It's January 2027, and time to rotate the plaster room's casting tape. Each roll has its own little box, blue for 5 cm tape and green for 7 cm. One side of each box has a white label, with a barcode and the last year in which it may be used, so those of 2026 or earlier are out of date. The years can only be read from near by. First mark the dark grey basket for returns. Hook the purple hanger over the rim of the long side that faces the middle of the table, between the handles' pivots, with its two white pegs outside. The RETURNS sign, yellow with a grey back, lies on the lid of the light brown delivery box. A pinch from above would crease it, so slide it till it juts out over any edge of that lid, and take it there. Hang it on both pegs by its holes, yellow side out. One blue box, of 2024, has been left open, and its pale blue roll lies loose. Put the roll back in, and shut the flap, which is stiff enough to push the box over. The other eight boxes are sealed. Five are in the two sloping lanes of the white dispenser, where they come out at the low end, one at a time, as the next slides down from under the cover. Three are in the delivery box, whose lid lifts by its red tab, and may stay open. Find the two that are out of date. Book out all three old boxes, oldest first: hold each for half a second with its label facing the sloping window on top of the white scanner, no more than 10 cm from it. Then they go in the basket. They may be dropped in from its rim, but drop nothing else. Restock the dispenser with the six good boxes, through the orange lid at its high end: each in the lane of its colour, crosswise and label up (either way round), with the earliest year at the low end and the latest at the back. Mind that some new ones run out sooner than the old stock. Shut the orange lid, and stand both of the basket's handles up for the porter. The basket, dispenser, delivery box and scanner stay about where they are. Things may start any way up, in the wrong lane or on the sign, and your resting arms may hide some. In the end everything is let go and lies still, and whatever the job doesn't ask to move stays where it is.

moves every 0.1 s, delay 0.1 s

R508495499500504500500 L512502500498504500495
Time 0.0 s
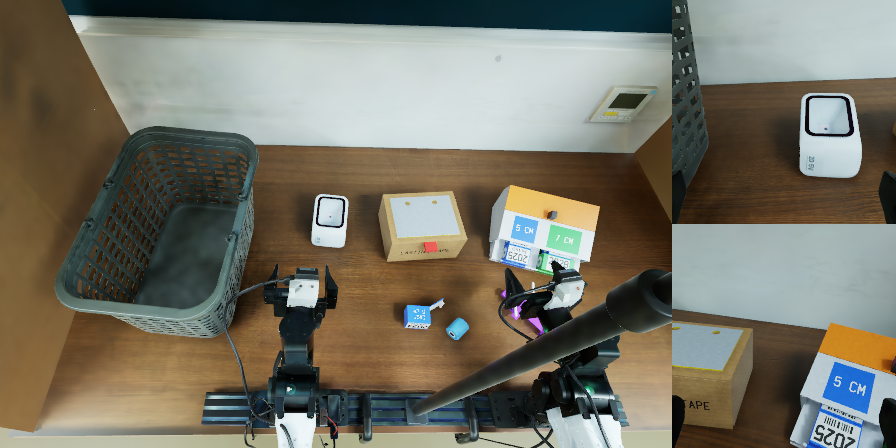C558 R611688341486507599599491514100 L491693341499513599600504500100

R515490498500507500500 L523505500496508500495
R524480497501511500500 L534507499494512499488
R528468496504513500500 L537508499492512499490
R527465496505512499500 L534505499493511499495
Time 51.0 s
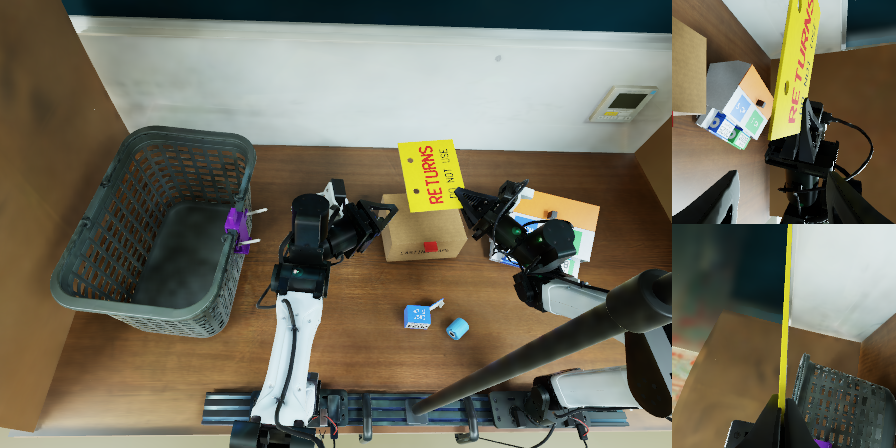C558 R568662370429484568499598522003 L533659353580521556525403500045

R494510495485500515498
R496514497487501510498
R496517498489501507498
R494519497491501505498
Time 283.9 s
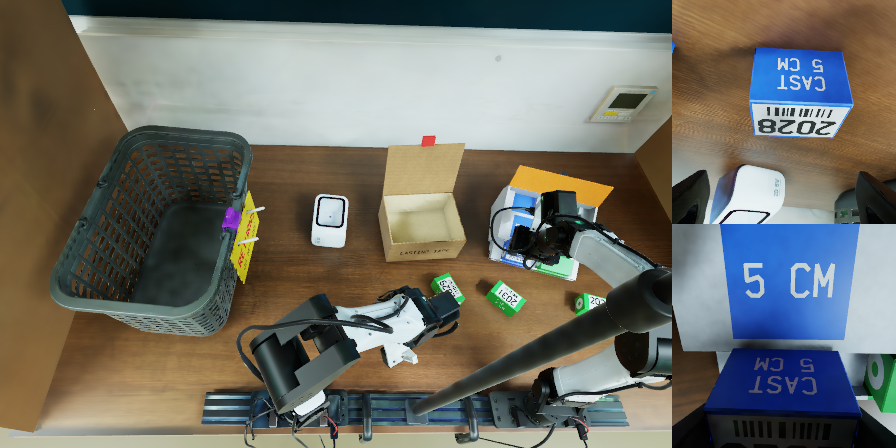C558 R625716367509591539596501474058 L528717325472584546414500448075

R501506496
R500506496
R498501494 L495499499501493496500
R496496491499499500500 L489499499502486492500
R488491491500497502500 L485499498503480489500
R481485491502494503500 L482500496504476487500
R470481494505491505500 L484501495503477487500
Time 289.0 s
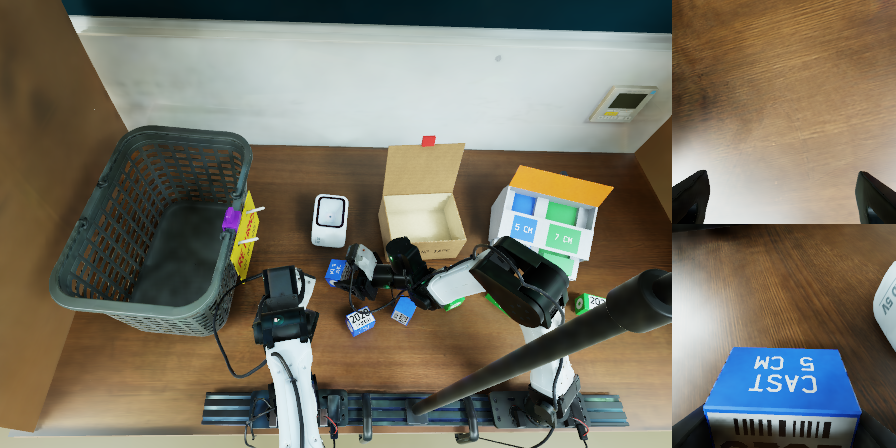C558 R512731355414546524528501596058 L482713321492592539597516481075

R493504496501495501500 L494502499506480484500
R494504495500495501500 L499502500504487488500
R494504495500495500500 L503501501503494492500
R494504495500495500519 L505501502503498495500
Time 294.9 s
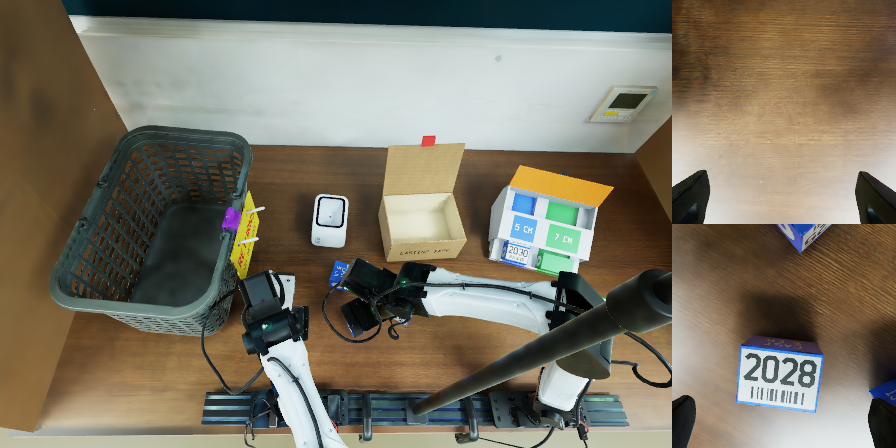C558 R526717325482596520585505552089 L480714320499591542600501502075

R495508495501506496500
R495507497501505496500
R493507500502504497500
R492506502503503498500
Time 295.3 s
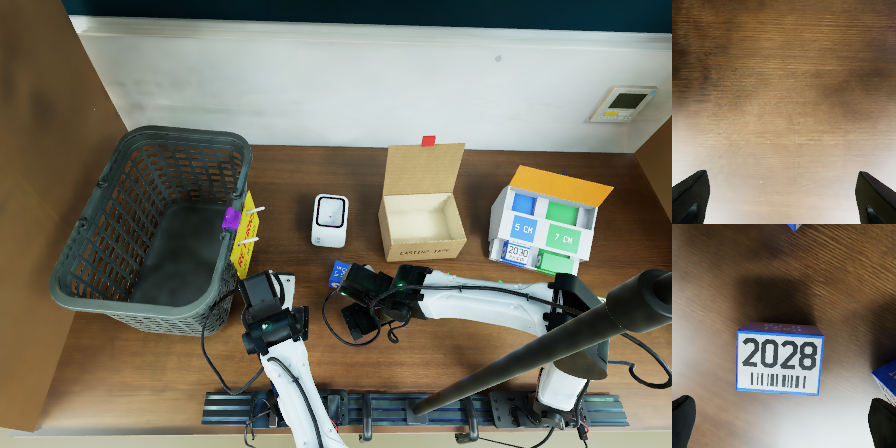C558 R527718323486597519587503548089 L480714320498591542600501502075

R493506502503502498500
R493506502503502498500
R493506502503501498500
R495505502502501498500
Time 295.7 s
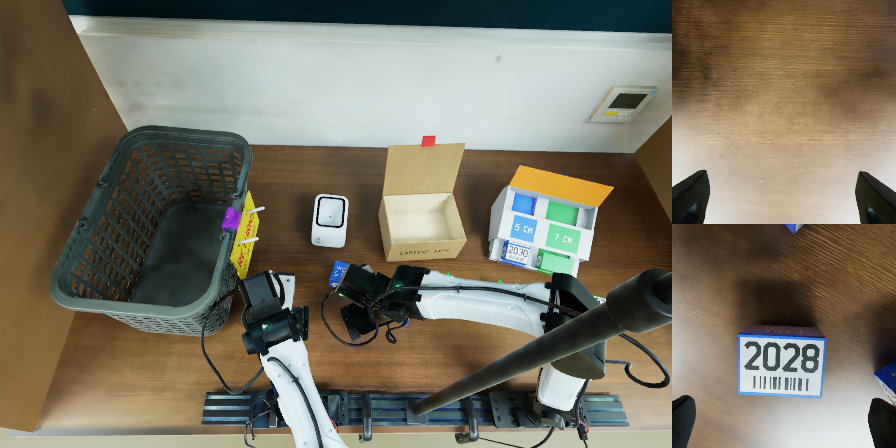C558 R526718323487597520588502547089 L480714320498591542600501502075

R497503502
R498500502
hold
hold
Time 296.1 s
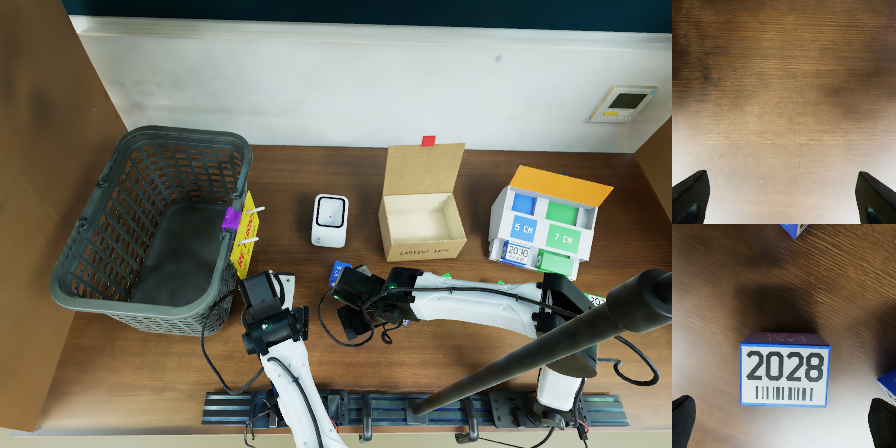C558 R525719324488597522589501546089 L480714320498591542600501502075

hold
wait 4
R499506504500501500500
R499512508500502500500
R498517510
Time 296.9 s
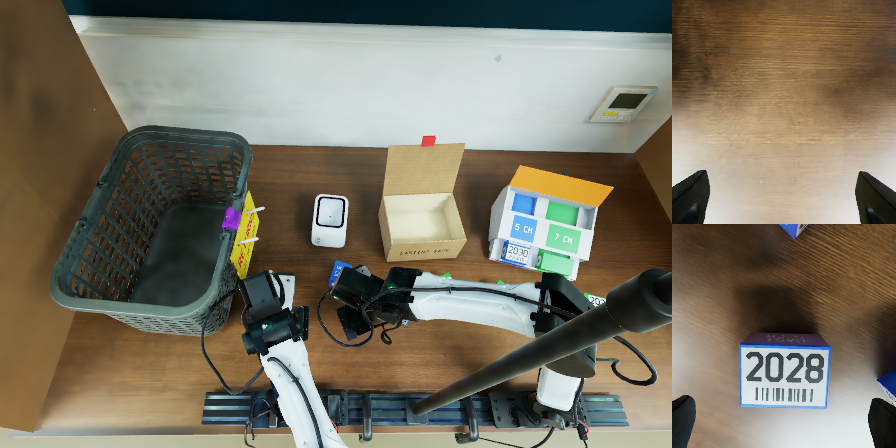C558 R525720324489597522589500546089 L480714320498591542600501502075

R497518512500503501500
R500519512
R501520512
R503522510
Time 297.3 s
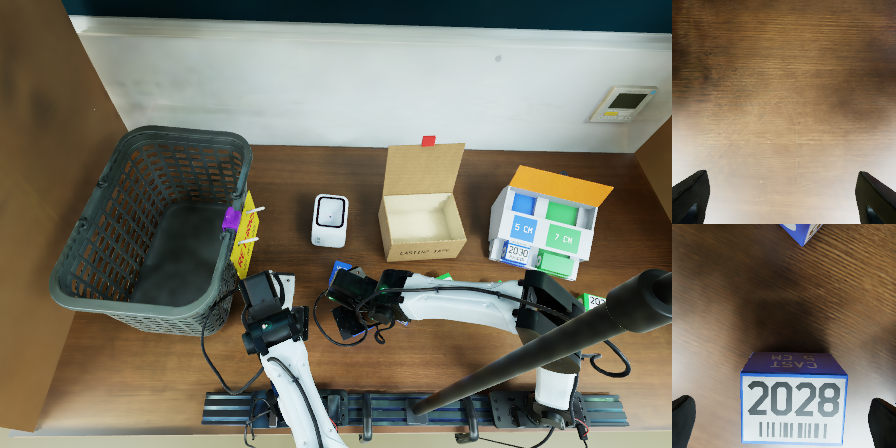C558 R523725326488597522589501545089 L480714320498591542600501502075

R505524508
R508519506
R510514504
R509509503499501498495
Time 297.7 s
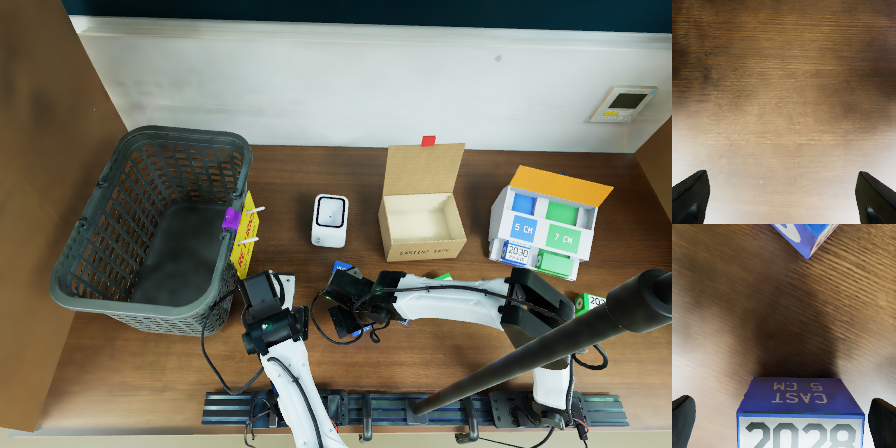C558 R521730328487597523590501545089 L480714320498591542600501502075

R509508503499501498495
R509508503499501498490
R508508503499501499490
R507507502499500499490
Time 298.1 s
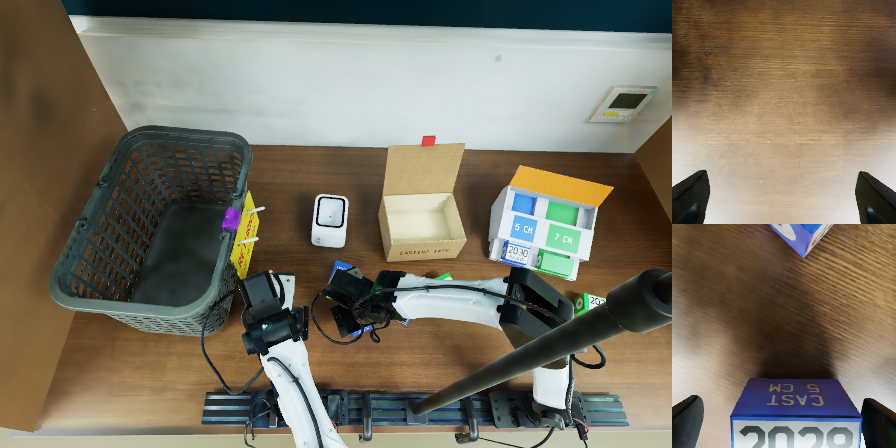C558 R522730328488597523590501544079 L480714320498591542600501502075

R505504500499500499490
R502502499500499500490
R501501499500499500490
R500500499500499500490
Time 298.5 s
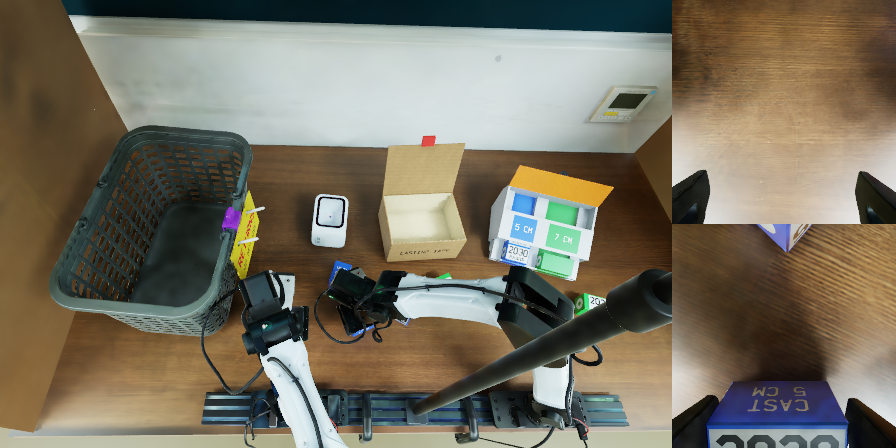C558 R524732328489597522590500543063 L480714320498591542600501502075

R499499500500499500490
R499499500500499500490
R499499500500499500495
R499499500500500500495
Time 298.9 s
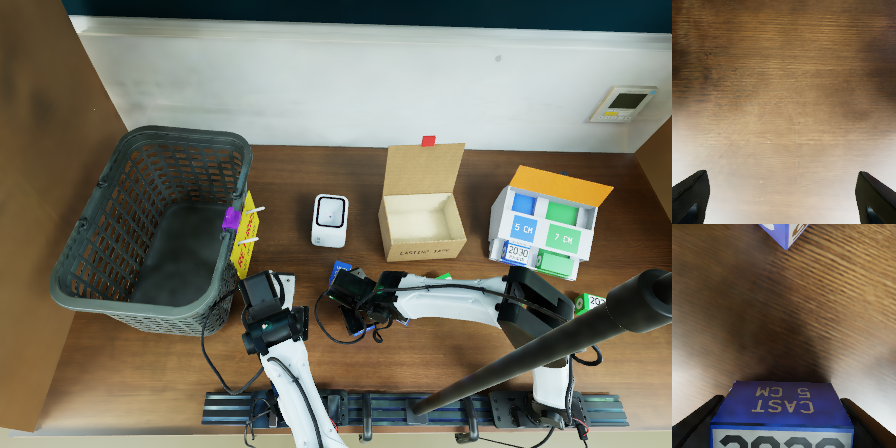C558 R524732328489597522590500543057 L480714320498591542600501502075

R499489500500500500495
R499479500500500500505
R498469501
R493460503501500504500
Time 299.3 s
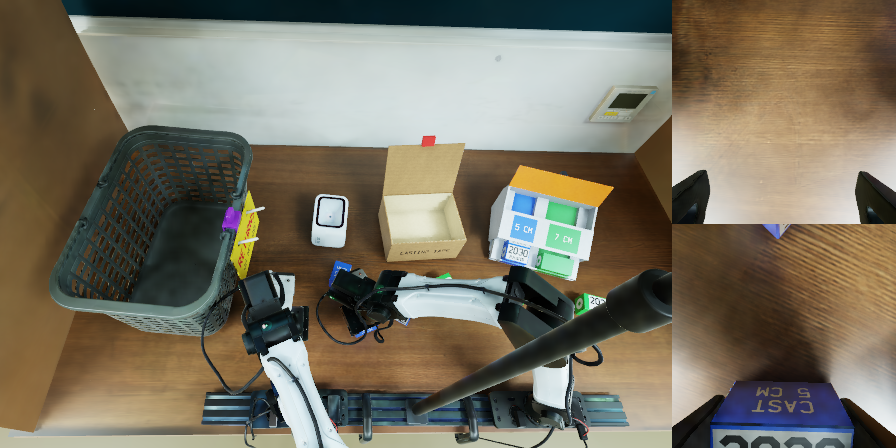C558 R525732328492597521590498543057 L480714320498591542600501502075

R487461505503500507500
R486465506503500508500
R488470505503500508500
R489473504503500507500
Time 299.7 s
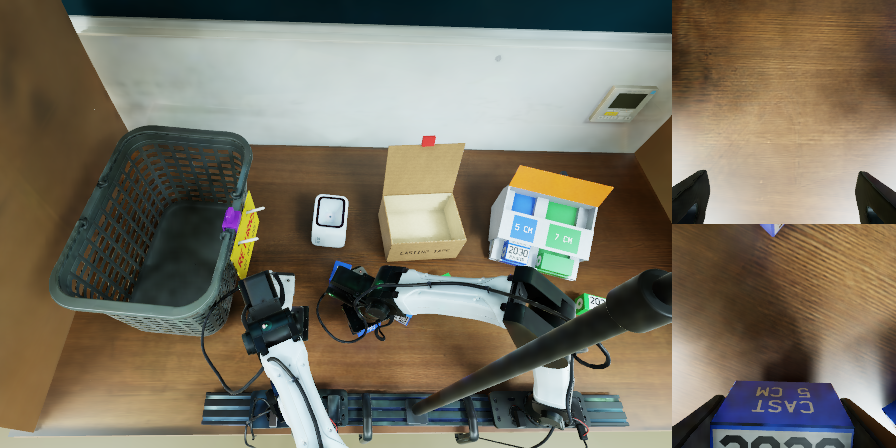C558 R526729327495598520590496544057 L480714320498591542600501502075

R490474504503500507500
R490474504503500507500
R491477504502500506500
R493485502501500504500
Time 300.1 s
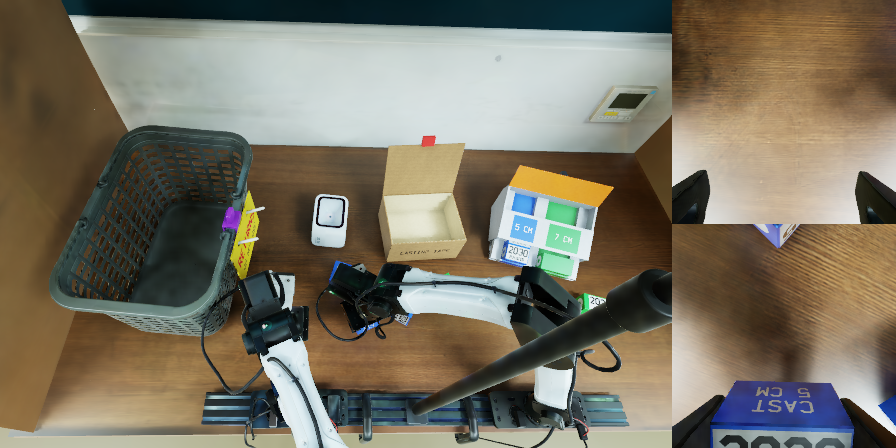C558 R525724328491597521590499544057 L480714320498591542600501502075

R498495501
R501502499
R501502499
R501502500
R501502500
R501502500
R501502500
R501502500
R501502500
R501502499
R501502499
R504496505501502500500
R508490512503503500500
R516479523505506501500
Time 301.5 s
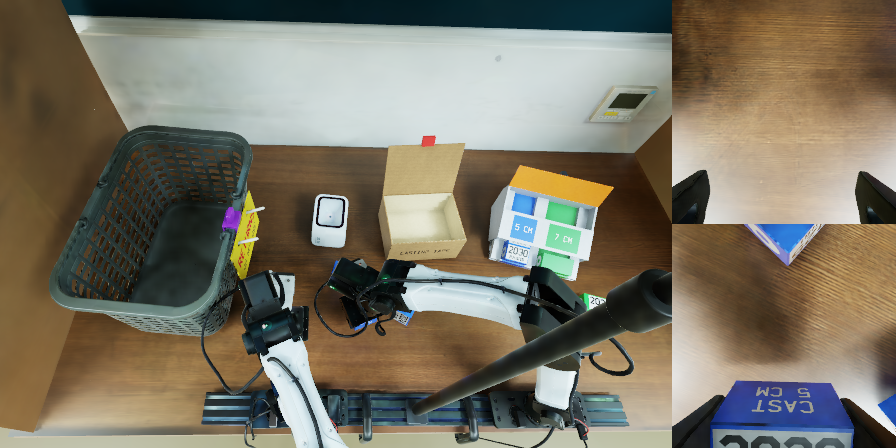C558 R524722329489597522590500543057 L480714320498591542600501502075

R521468533507507502500
R529459543510509503500
R534456549512510503500
R534462545511509502500
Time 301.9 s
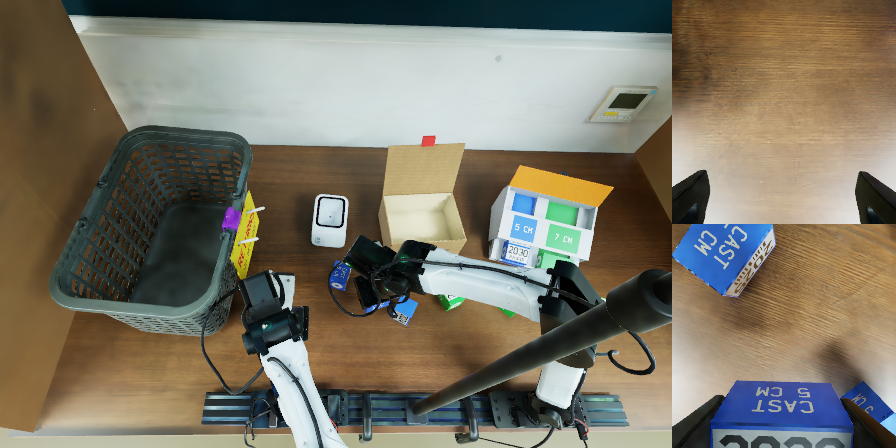C558 R532714339490596526594501535057 L480714320498591542600501502075

R532470539509507500500
R529476533508505499500
R520481524506503499500
R521480524507504499500
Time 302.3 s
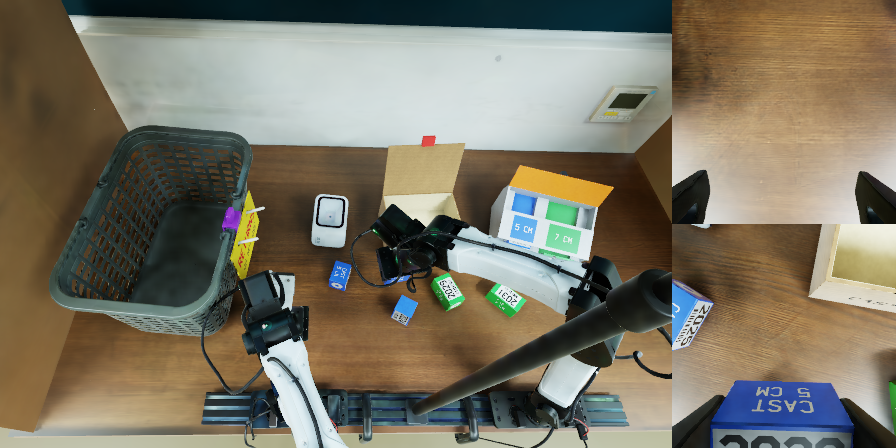C558 R543706351491594533597500526057 L480714320498591542600501502075

R525479526507504500500
R530477531508506500500
R525479525507505499500
R525482523506504499500
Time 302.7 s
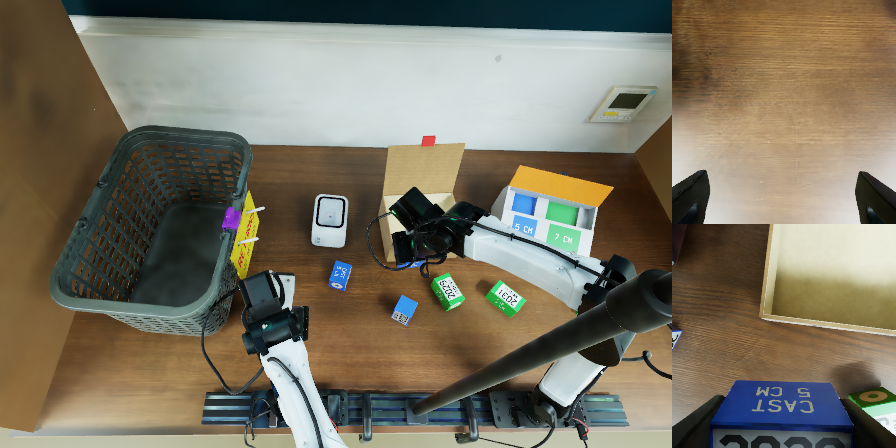C558 R551702358493593536598499520057 L480714320498591542600501502075

R527484524506504499500
R533482528506505499500
R526483522506504499500
R526485521506503499500
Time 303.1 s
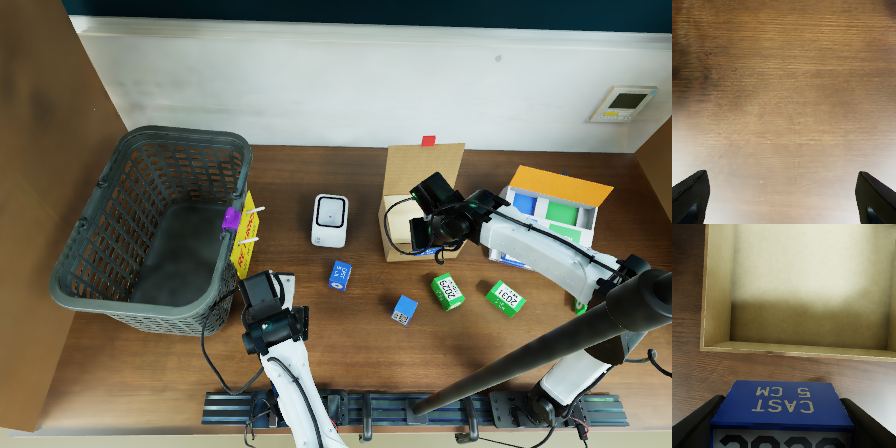C558 R560699364496592539599497515057 L480714320498591542600501502075

R528485522506503500500
R535485526506505500500
R526488520505504500500
R525491518505503500500
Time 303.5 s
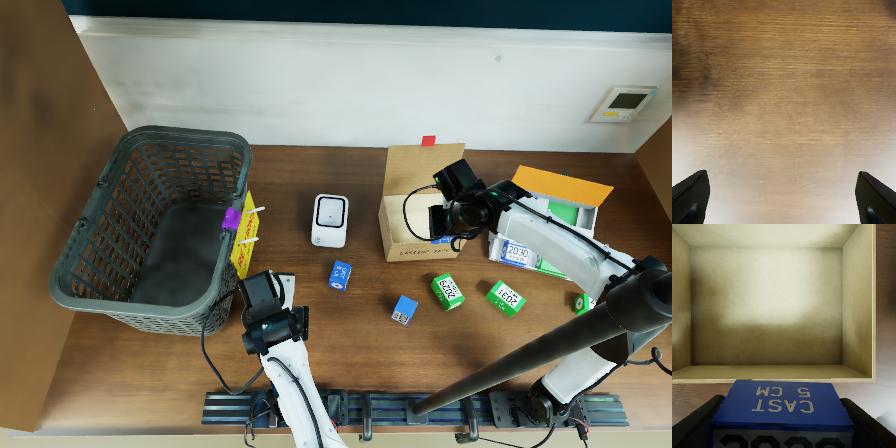C558 R572697371500591542600496508057 L480714320498591542600501502075

R527491519505503500500
R535491522505504500500
R527494516504503500500
R526496515504502500500
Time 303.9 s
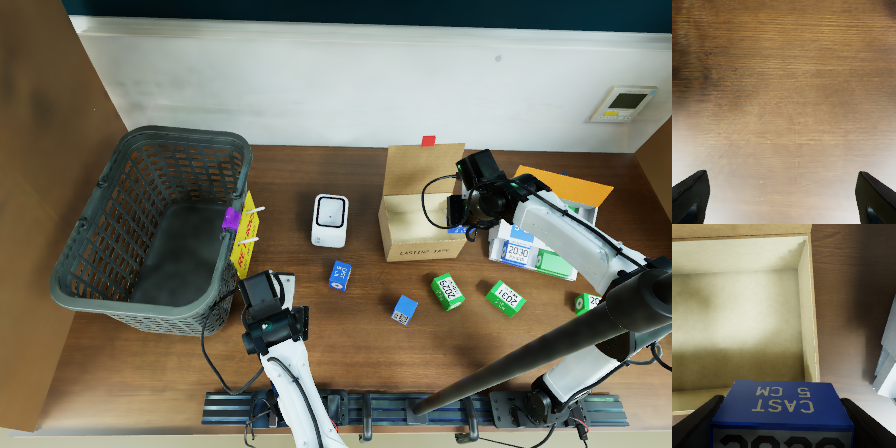C558 R583695377504590544600495502057 L480714320498591542600501502075

R528497515504502501500
R536499516504504501500
R528501511503503500500
R527503509503503500500
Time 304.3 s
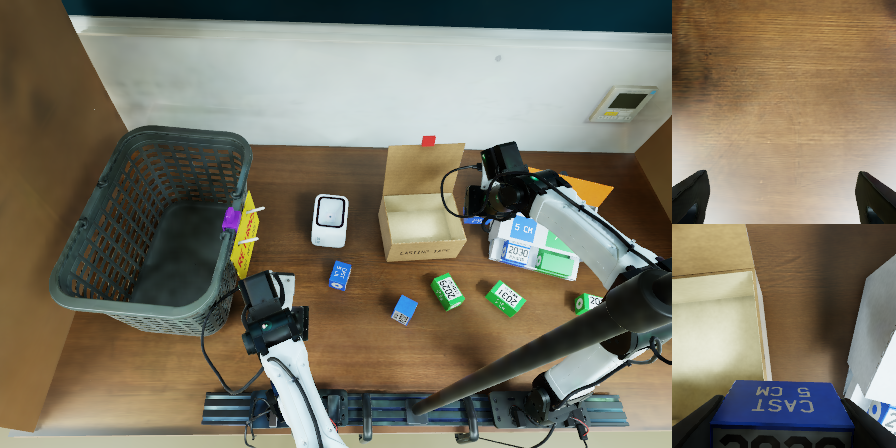C558 R593694383505588547600496497057 L480714320498591542600501502075

R529504510503503500500
R537505512503504500500
R529504509503503500500
R527507509503503500500
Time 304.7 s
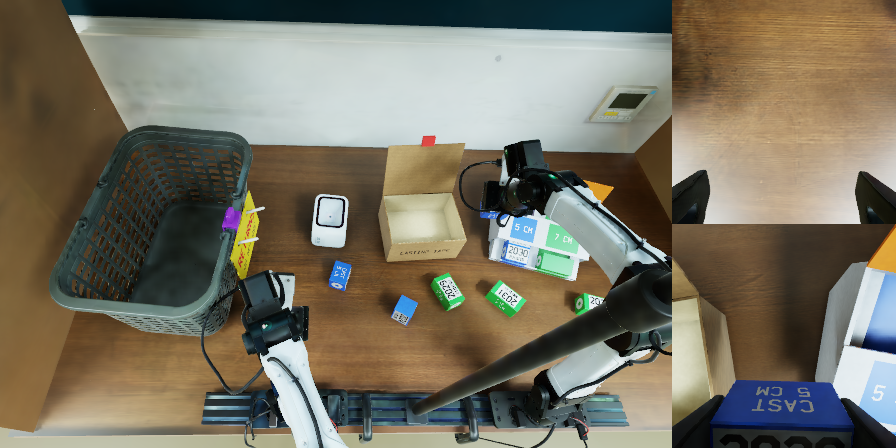C558 R606694387509586550599496490057 L480714320498591542600501502075

R529510509503503501500
R536511511504505501500
R529512507502504501500
R524514505502503501500
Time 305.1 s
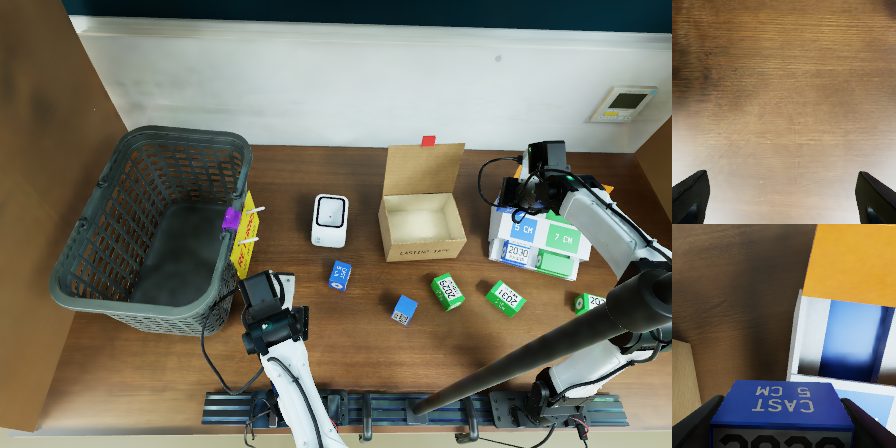C558 R618695391512583555599497483057 L480714320498591542600501502075

R520515506502503501500
R521516505501503501500
R519516504500503501500
R514518504500502501500
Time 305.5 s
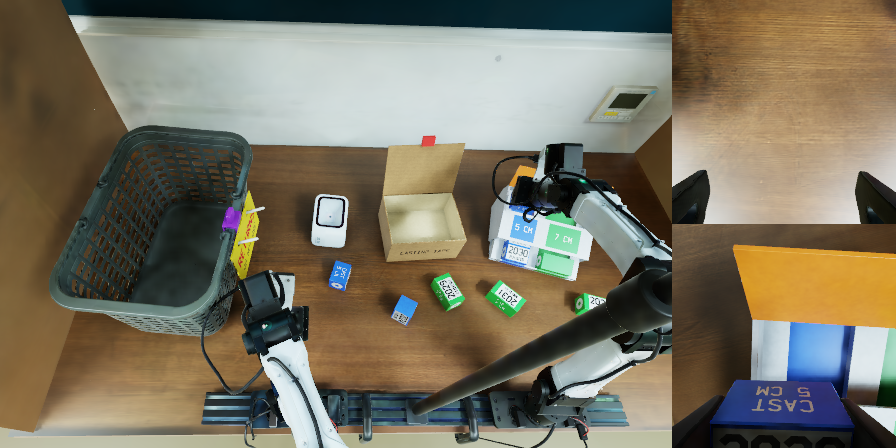C558 R626695393514580558598499478057 L480714320498591542600501502075

R510520503
R508521502498501501500
R507521501
R507521502498501501500
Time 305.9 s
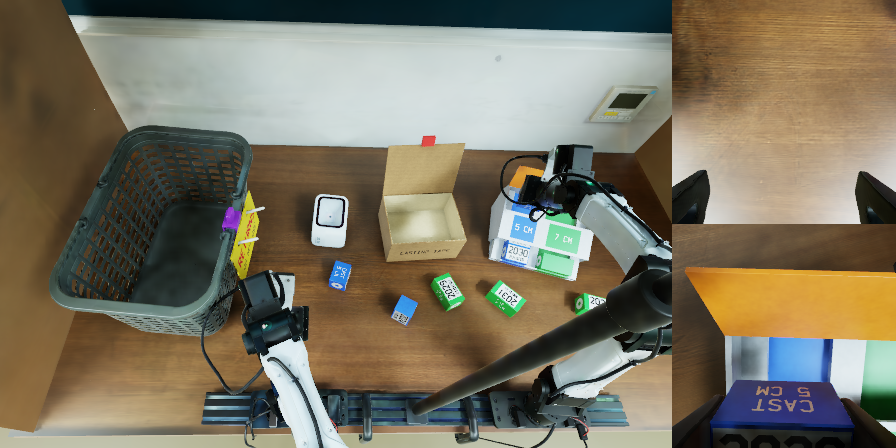C558 R631695394516578560597499476057 L480714320498591542600501502075

R506521502
R506521502498501501500
R504521501
R502520500
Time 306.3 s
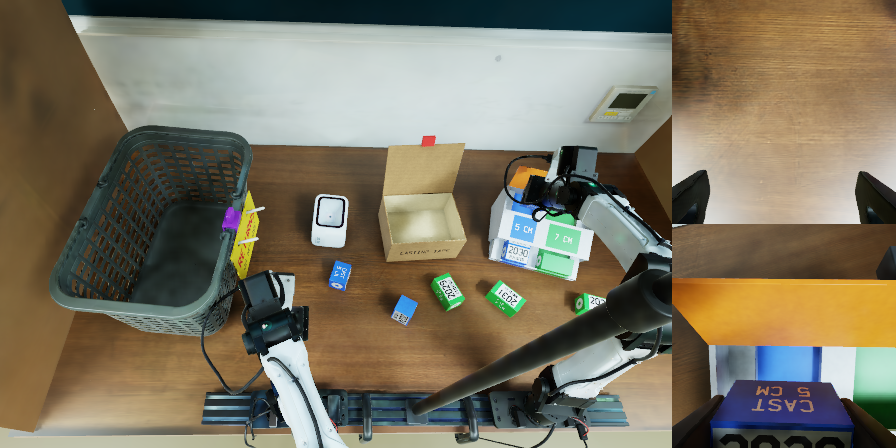C558 R633696395517577561597500474057 L480714320498591542600501502075

R500519499
R499518499
R499518500
R499518500
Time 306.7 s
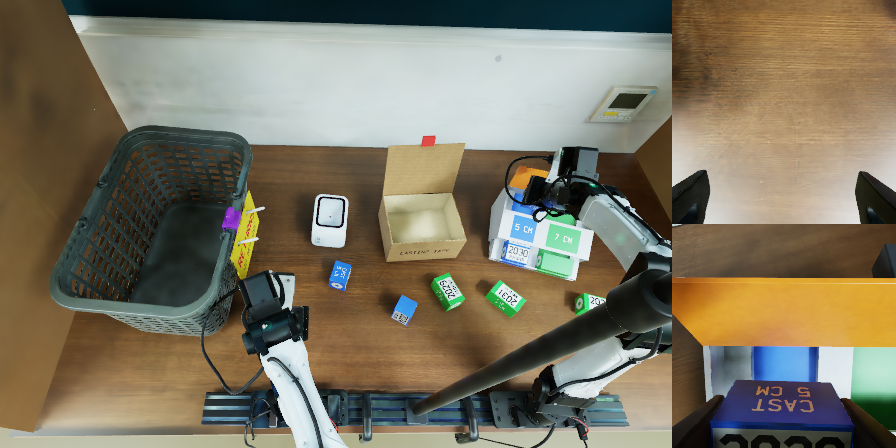C558 R634697395517577561596500474057 L480714320498591542600501502075

R499516499
R499509499
R500502500
hold
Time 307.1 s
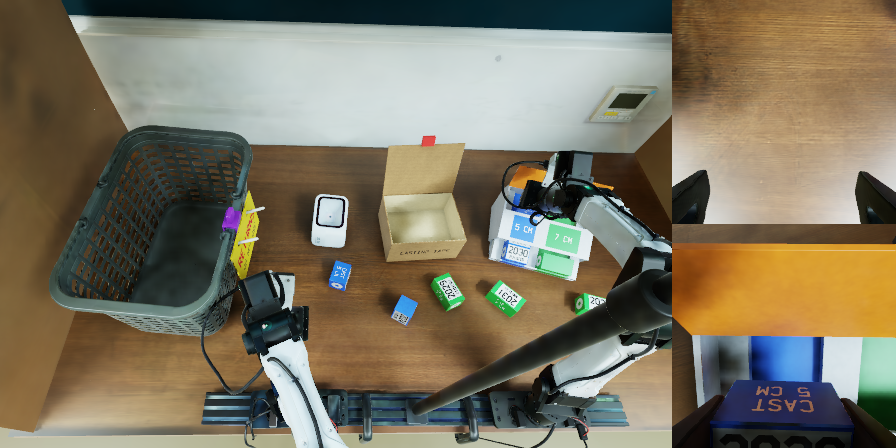C558 R633701395516579559597500474057 L480714320498591542600501502075

hold
hold
R501501505502499504490
R502503510502497507490
R502509512502495511490
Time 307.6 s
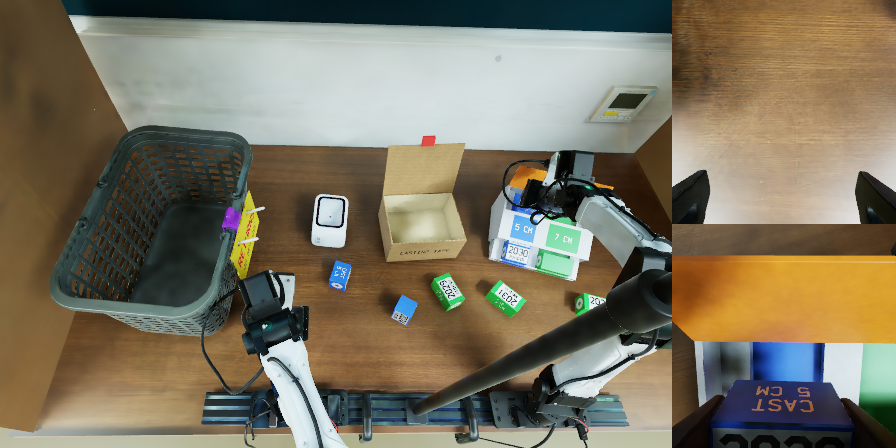C558 R634701396514579560597502474057 L480714320498591542600501502075

R500511513503493514490
R497509514505492514490
R495509512505491514490
R493511509503492511490
